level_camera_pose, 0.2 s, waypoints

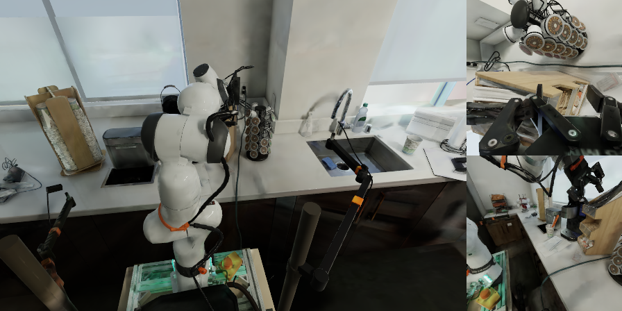R -17 532 1101, 31 77 56, -4 60 -80, 69. Camera 915, 0 59 80, 100 0 0
R496633525531577556496560420069

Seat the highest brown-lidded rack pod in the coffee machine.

R511637541530576558496562422068
